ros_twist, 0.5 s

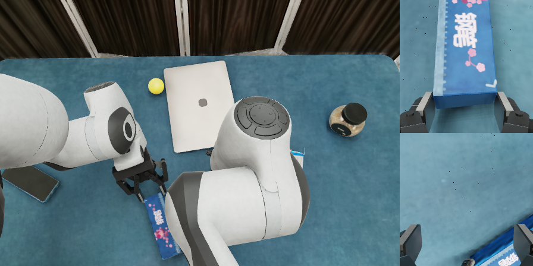R 302 -68 208, -6 9 -99, -98 17 8, 74. L 302 113 43, -53 -31 -79, -43 90 -7, 49. Camera 160 -38 866, 37 4 -93, 9 -100 -1

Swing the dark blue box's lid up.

right_twist: {linear: {x: -0.020, y: 0.121, z: -0.070}, angular: {x: 0.05, y: 0.05, z: -0.12}}
right_gripper: {position: 0.074}
left_twist: {linear: {x: 0.007, y: 0.109, z: 0.008}, angular: {x: 0.05, y: -0.05, z: 0.61}}
left_gripper: {position: 0.009}
